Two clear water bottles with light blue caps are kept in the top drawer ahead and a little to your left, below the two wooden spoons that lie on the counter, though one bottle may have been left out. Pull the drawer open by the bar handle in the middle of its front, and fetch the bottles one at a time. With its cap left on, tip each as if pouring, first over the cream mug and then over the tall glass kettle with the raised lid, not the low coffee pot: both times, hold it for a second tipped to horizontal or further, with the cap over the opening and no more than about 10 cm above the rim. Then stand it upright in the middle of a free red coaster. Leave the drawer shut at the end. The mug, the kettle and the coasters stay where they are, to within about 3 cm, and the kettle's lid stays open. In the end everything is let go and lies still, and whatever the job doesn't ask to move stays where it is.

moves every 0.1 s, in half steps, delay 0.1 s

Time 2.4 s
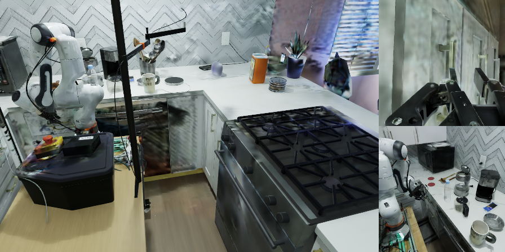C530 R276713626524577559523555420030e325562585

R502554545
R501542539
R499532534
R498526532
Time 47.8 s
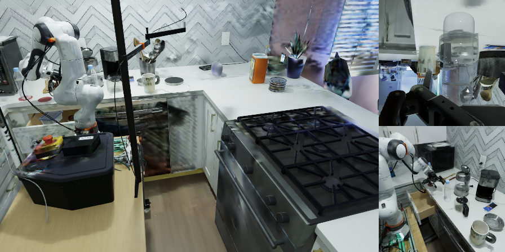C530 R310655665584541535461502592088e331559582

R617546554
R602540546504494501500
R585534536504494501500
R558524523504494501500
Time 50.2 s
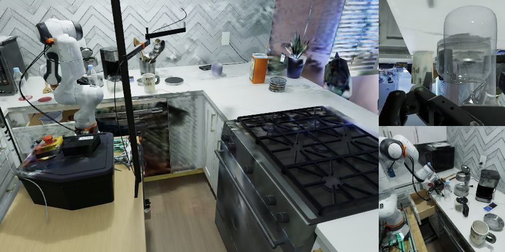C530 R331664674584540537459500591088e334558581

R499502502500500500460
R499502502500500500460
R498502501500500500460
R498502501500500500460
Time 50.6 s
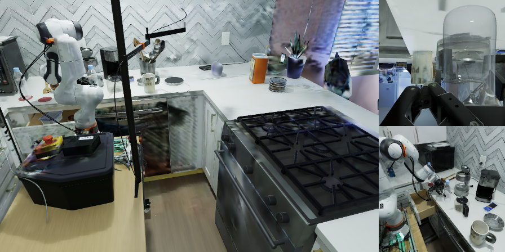C530 R331663675584540537459500591061e334558581

R498504499498500501460
R498504499498500501460
R498504501498500501460
R498504501
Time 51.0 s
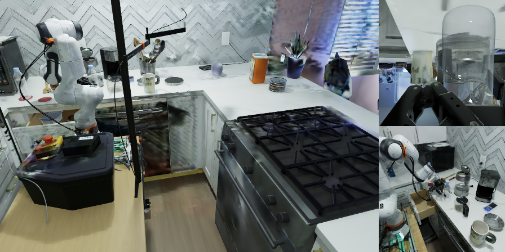C530 R331664675584540537459500591061e334558580

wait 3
R498492501
R498480501
R500446500
R499414498
R521384492490504503490
R542358486484506502490
R583354470466510505490
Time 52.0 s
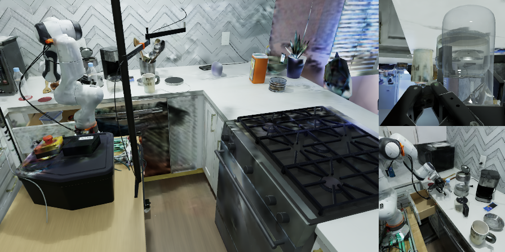C530 R332656675583544533461505592061e335557574

R613356458453514509490
R639368448441516512490
R650378443433518515490
R655396438429520514490
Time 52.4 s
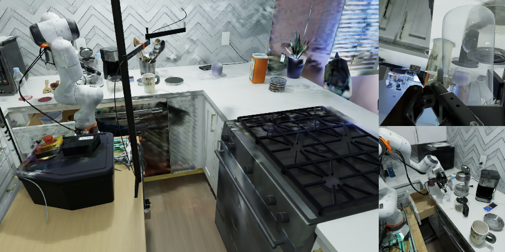C530 R350641670583555512468528591061e338555563

R654410434425522515490
R651436433421522516490
R650454435420522518490
R649478437418524519490
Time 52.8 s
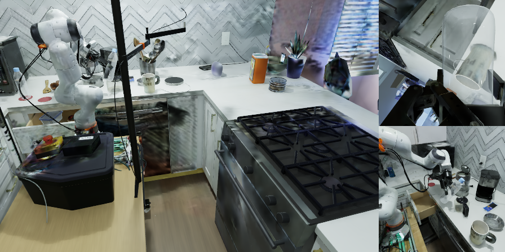C530 R374632661578559481475558577061e342555563

R648496442416526519490
R644506449414524520490
R639508457414524520490
R618492483413518522490
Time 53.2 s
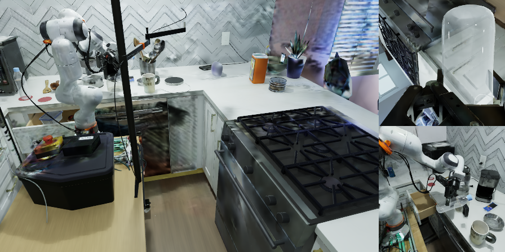C530 R397636651568552448475583550061e346557577

R597476504413514524490
R565456532418508527490
R541444549425504527490
R520442548442504523490
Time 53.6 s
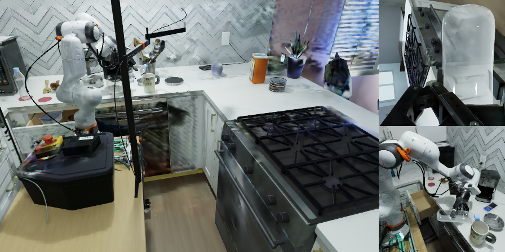C530 R411637652559534427464592514061e353563596

R509446539457504518490
R501450525474504509490
R497452511485502504490
R495452504492502500490
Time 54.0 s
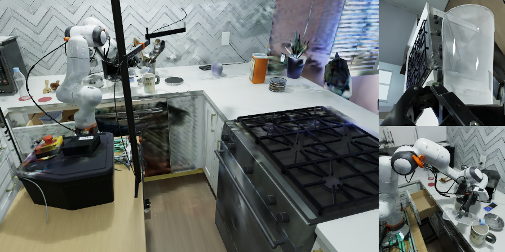C530 R413636657556526421457590499061e355569607

R495452497494502500490
R495452495
R495456495
R495464497
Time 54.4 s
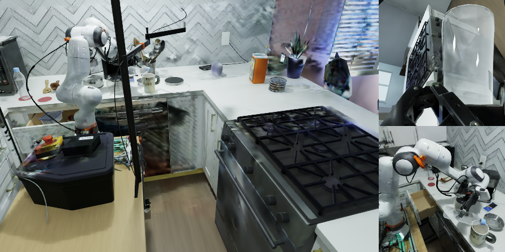C530 R413633657555525420457590498061e355569608

R497476497
R499486496
R500494494
R501498496
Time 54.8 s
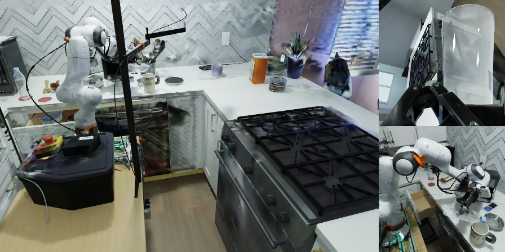C530 R412630657555524420457590497061e355569608

R501500496
R501502496
R501502496
R501502496
R501502496
R501502496
hold
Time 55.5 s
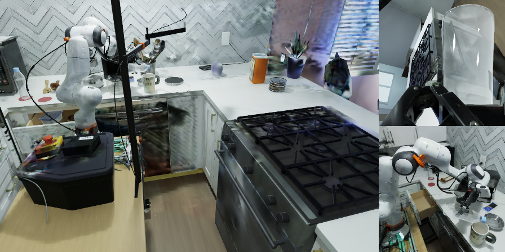C530 R412630657555523420457590497061e355569607

hold
hold
hold
R501502504
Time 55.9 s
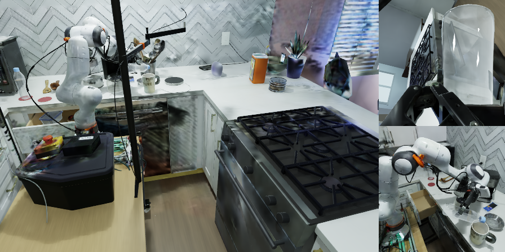C530 R412630656555523420457590497061e355568606

R501502504
R499508496511498495490
R495512489520498490490
R481520470542498478490
R468526451560498471490
R435520454564488470490
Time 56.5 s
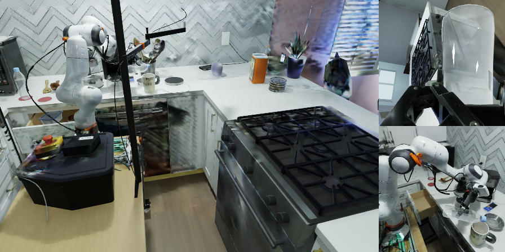C530 R412633655559530425464593509061e353565600

R409506463560478469490
R373486490542462472490
R348474514526452474490
R339466533516444475490
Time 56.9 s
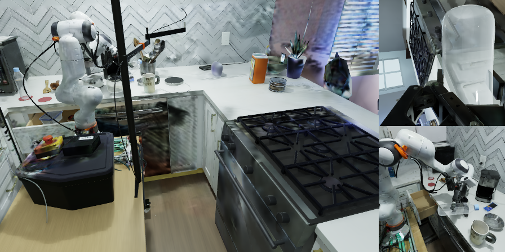C530 R396632654574537444474593526061e347559586

R343462546511440474490
R346458552508442475490
R351456552505442474490
R351452554505444474490
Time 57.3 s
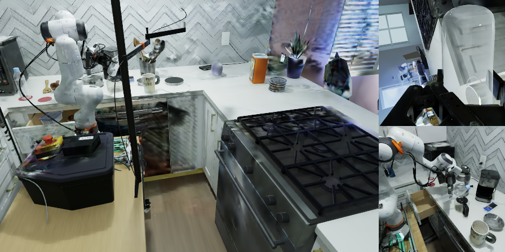C530 R371626662592529473476595521061e340557578

R349452555505446474490
R357454553503450474490
R367456552499456475490
R388464552491466476490
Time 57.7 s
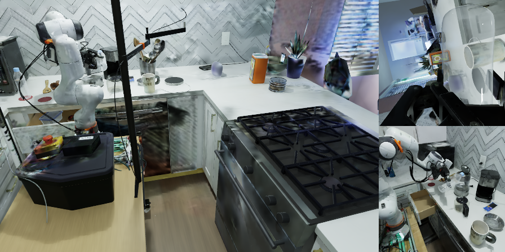C530 R349619669598517503482597517061e336557577

R405470554483474478490
R428478555478486479490
R445482555472494481490
R457486554469500480490
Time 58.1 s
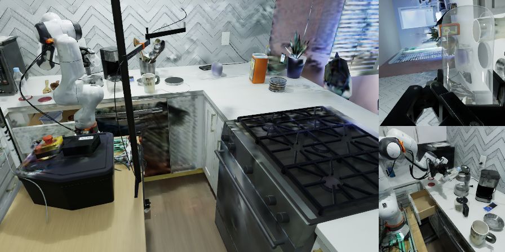C530 R337615675598506517492599507061e334558581

R463488552467504480490
R464490550468506482490
R464492548468508482490
R464492543471508485490
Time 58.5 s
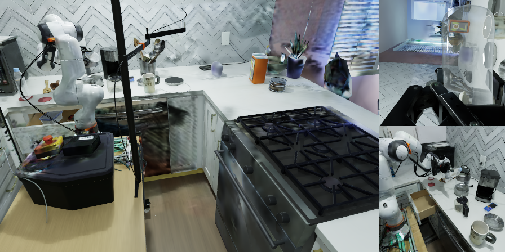C530 R334613682598498517503600492061e331561588

R467494538475508486490
R475496528481506491490
R479498522486506494490
R485498514491506496490
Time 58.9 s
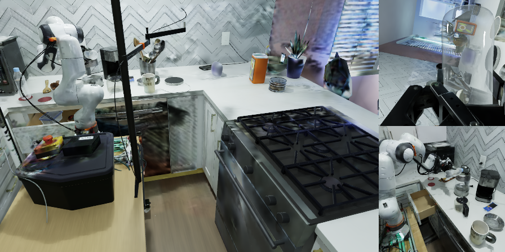C530 R331613686598494518509598481061e330564594

R488496510495506497490
R490496507498506499490
R491498507498506499490
R491498507498506501490
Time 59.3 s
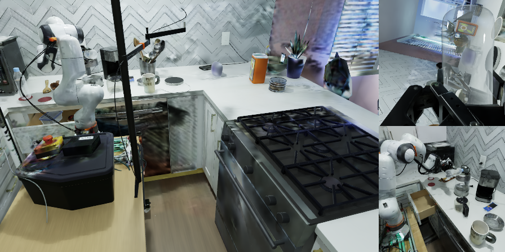C530 R330612686598494517510597480061e329564595

R491500507498506501490
R493500506498506501490
R493502506
R497502503
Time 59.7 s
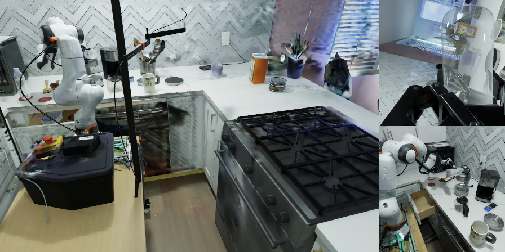C530 R330612687599494515509597479061e329565596

hold
hold
hold
hold
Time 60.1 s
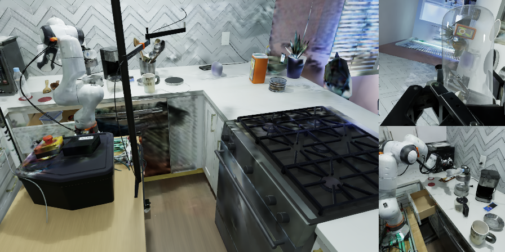C530 R329612687599494514509597479061e328566598

hold
hold
hold
hold
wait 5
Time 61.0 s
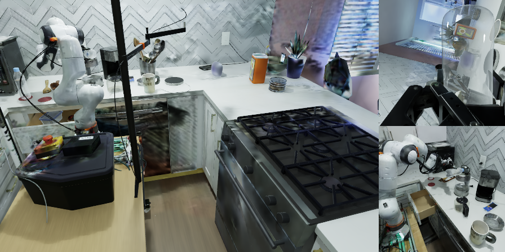C530 R329612687599494514509597479061e328566598

hold
hold
hold
hold
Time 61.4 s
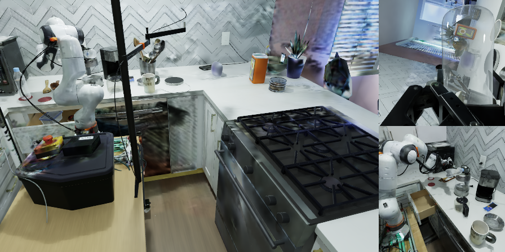C530 R329612687599494514509597479061e328566597

hold
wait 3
R505504495507498504490
R510508485515498508490
R523516462533500522490
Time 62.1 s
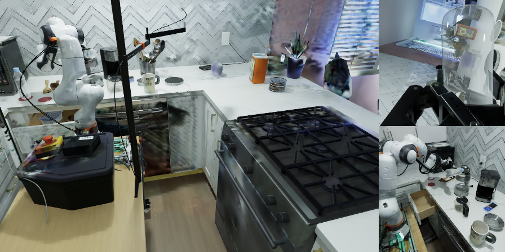C530 R330612686599494515509598480061e329565595

R533524441548500532490
R521528428558496542490
R503526420563494547490
R454528424563486553490
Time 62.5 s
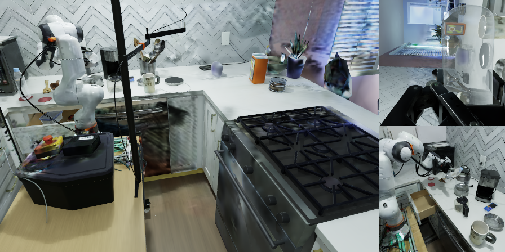C530 R333616679598508515492600504061e331561586

R414530431559482556490
R373534438556476559490
R347536445555472562490
R334540449553472564490
